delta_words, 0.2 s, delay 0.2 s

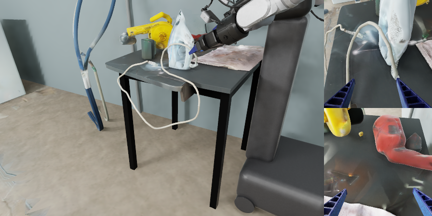R 308 231 1416, -73 60 32, 42 2 91, 103. L 134 244 949, -55 50 67, 77 0 64, 67. Camera 357, -1 47 88, 100 3 0

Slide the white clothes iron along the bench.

L right 14 down 6 away 8 tipaway 1 cw 1 tipleft 1 close 1
